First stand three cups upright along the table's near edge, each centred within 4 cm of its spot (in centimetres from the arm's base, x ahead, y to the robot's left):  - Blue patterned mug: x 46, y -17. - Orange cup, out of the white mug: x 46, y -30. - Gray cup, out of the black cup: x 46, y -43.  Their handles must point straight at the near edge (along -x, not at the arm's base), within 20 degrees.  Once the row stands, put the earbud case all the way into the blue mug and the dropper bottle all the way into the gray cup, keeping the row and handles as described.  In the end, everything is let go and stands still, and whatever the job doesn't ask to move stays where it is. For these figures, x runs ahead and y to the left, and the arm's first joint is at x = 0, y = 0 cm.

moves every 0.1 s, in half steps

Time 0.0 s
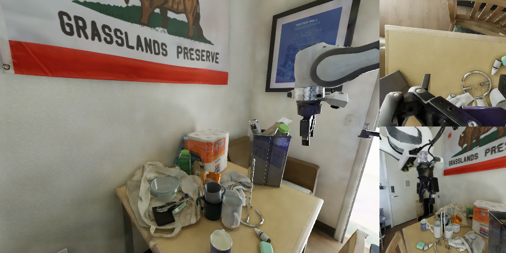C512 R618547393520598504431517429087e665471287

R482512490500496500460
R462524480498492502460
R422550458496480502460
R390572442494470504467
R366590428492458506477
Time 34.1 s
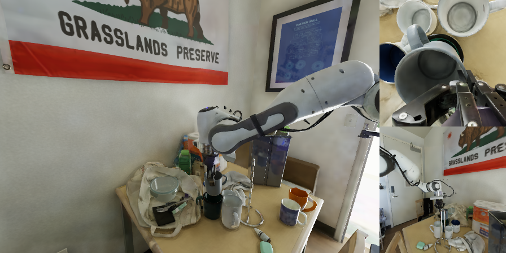C512 R527602405512599511477513404005e615501333

R504502500
R504506500
R504506500
R502504500
hold
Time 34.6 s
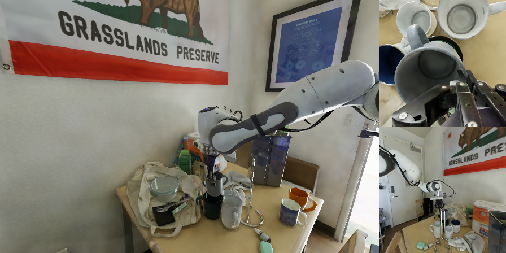C512 R528602404513599510478513403005e615500333

hold
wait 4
R504476510502502502494
R512452516502506502494
R544418544502514504494
R574392566500522504494
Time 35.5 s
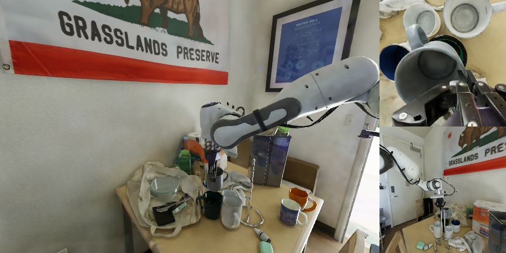C512 R530596408511599511474513404005e618498333

R610384588498530504494
R632388600498536502494
R648402600498540502494
R652418594498542502494
R660432578498542504494
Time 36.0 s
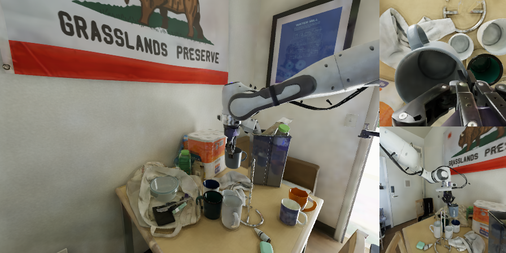C512 R556576427509599509452512413005e629490332

R666444562498544504494
R680458536498546504494
R688470514498548502494
R694484488498548502494
R694496470500550504494
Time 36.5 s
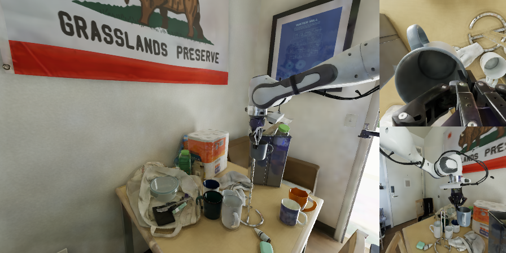C512 R591569436509599505430510429005e642483328

R690512456500550506494
R688524446502550506494
R686538442502548504494
R682546440502546504494
R676558446502544504494
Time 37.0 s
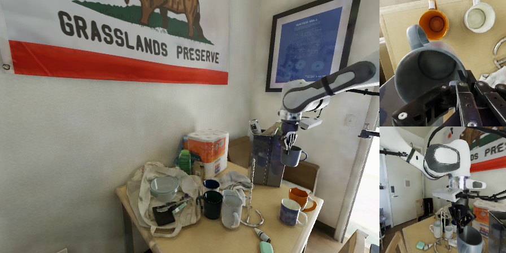C512 R628574429508600502414508450005e653476317

R672566454502542504494
R664584470502538504494
R658598486502536504494
R628620520502534504494
R604638550502530502494
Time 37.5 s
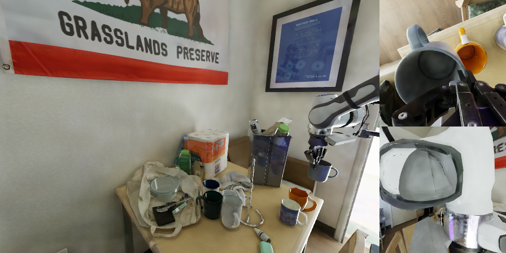C512 R659591424506600501404506472005e659475316

R560656588500524502494
R526670616498520500494
R500664622498516498494
R488652624498514498494
R486624600498510498494
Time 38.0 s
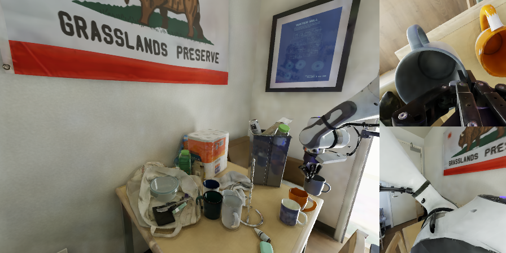C512 R663618436504600500402504482005e656486337

R488598580500508498494
R494570558500506498494
R498550542502506498494
R500540532502506498494
R500536526502506498494
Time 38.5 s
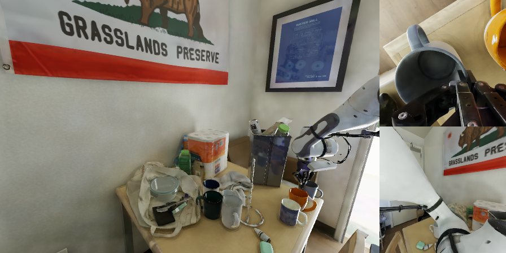C512 R662630442505600500402505483005e654494347

R498528524
R498520524
R498514524
R498510524
R498508522
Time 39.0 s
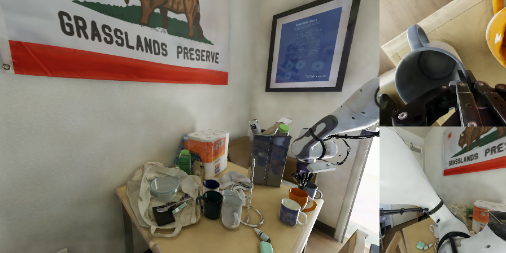C512 R662632443505600500401505484005e654496348

R498510518
R500508512498502500524
R500506506498502500524
R502502500498500500523
R500502494496500500514
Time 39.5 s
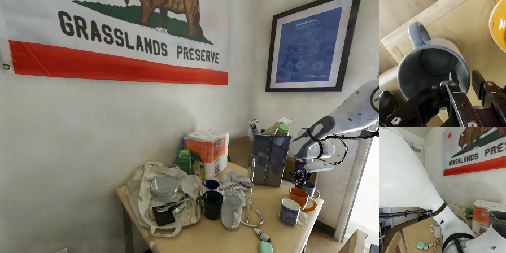C512 R662633446505600501401505486027e654497350

R500504490
R498504490
R500504494
R500502496
hold
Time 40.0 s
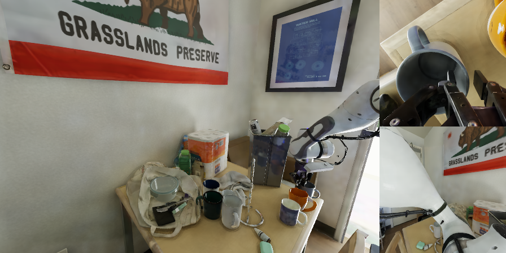C512 R662633445505600499401505485030e654497349

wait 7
R500474500
R500448500
R498408476502502500500
R496374452504504500500
R484360402506508500500
R470358356506514498500
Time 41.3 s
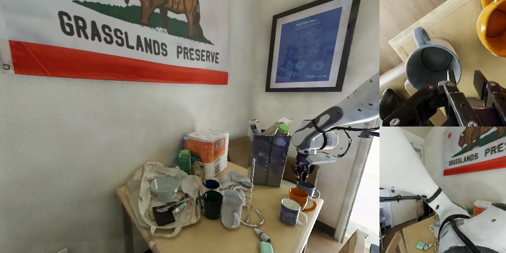C512 R661618442504600501401504488030e655490341

R436386322506518498530
R406412306508520498530
R378448306510520500527
R364474316512522502518
R356494330514522502510
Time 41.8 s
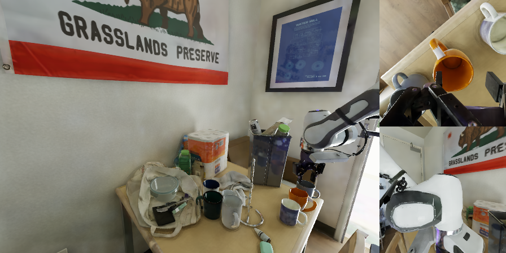C512 R642605414506600503400506501060e656475315

R354504340516522502500
R354510350516522504500
R354512356516522504500
R356520360514522504500
R356526366514522504500
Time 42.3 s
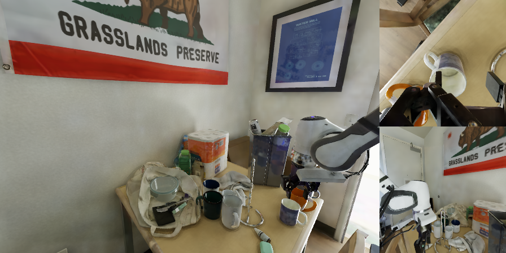C512 R612609388506599509401505515060e655472302

R358540372514520504500
R360552378514520504500
R362572384512518506500
R364592392508516506500
R380606410504512506500
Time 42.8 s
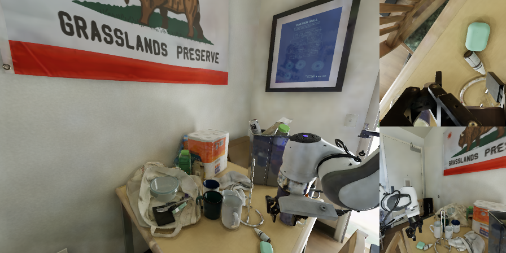C512 R586618366506599516403502525060e648473303

R396616428502510504500
R422606456500508504500
R442596474500508504500
R462576490500506504500
R476558500
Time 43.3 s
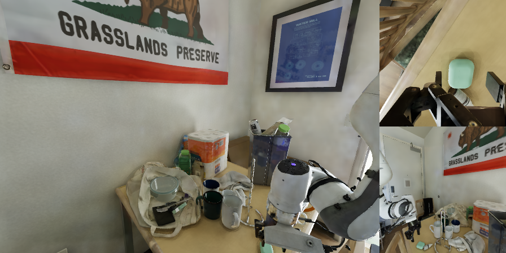C512 R575634358506598517405501530060e635479315

R484538500
R488522500
R490510496
R490506494
R492504494
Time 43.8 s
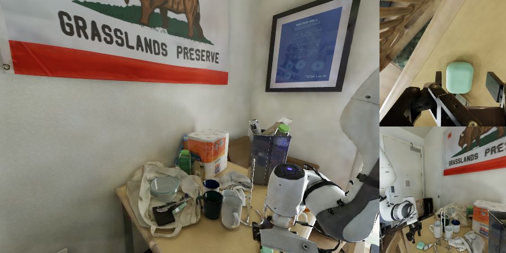C512 R574637359506598517405501531060e633481319

R492504494
R494506494
R498506494
R500504496
hold
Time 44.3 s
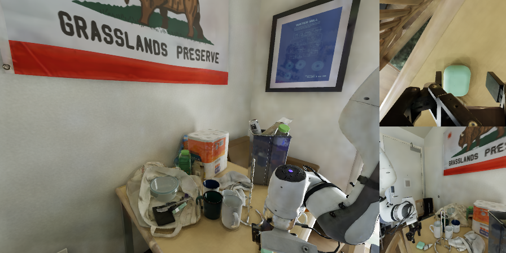C512 R573638358505598517405500530060e632482319

hold
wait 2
R504514502
R506532506
R506546508
R504554508
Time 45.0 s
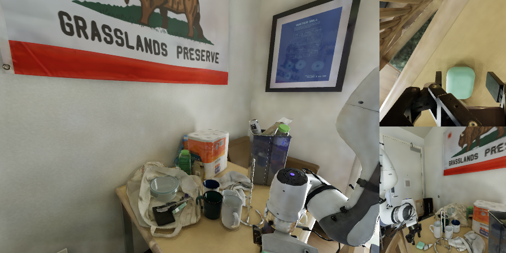C512 R575641358505598517405499530060e630483320

R498548508
R494542508
R490534508
R490528508
R490518508
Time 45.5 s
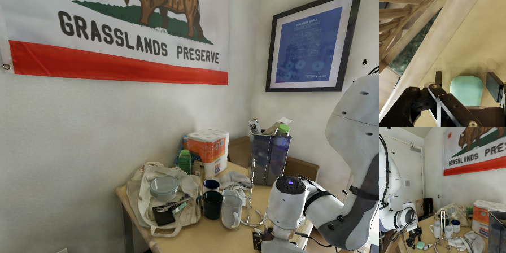C512 R576648359505598517405500530060e626487324

R490510508
R490504506
R492502506
R492502506
R494502504
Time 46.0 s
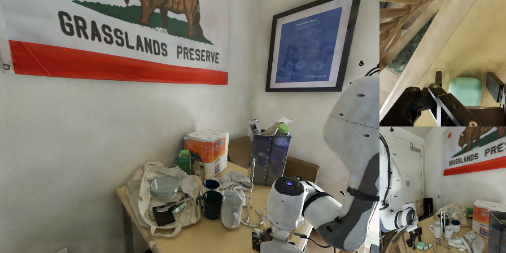C512 R575649359505598517405500530060e625488325

R494502504500502500460
R496504502500502500460
R498504502500502500460
R500502500500502500460
R500502500500500500460
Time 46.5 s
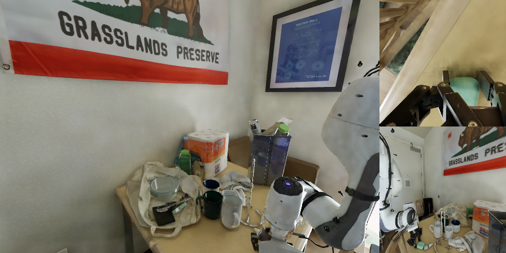C512 R574649360505598517405499531043e624489325

R502502500500500500460
R502490500500500500460
R502478500
R502456500
R502436500
R504426500
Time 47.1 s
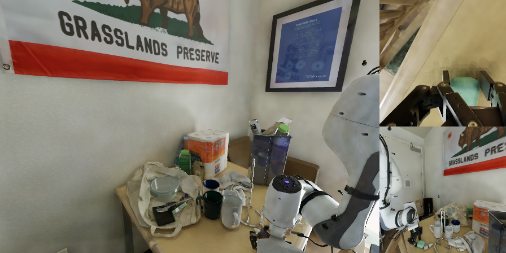C512 R572646360504599517405498533043e625488324

R512424498
R522438496
R526456494
R528470492498496496490
R526478492498496496490
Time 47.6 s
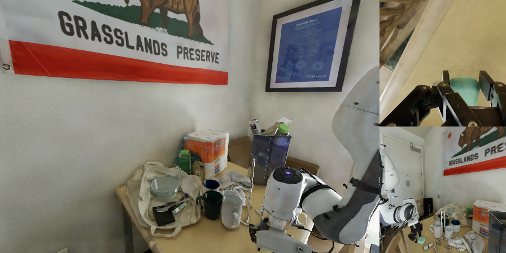C512 R572640360503598517405497532043e629484321

R524480494498496496490
R520480496
R518480496
R512484498
R508490498
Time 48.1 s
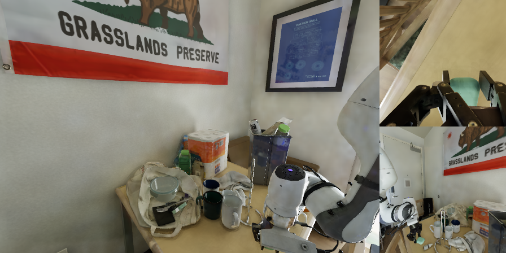C512 R574638360505598517405499531043e632482319

R502496498
hold
R496504500
R496506502
R496506502
R496506502
R496506502
R496506502
R496506502
R496504502
R498482504496504504490
R500458508492506510490
